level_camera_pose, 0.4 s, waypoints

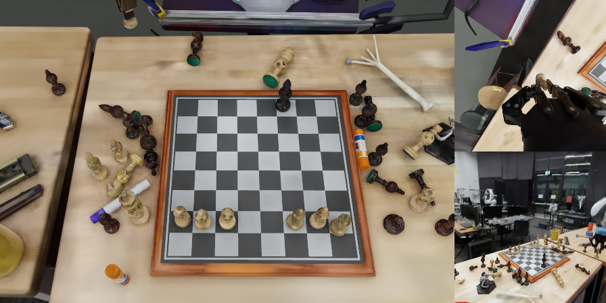R -211 591 626, 2 100 -2, 52 -2 -85, 21. Camera 693, -1 89 45, 100 1 0
R447648407502600498552498415021

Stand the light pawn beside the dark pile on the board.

R449637407500600500550500414000
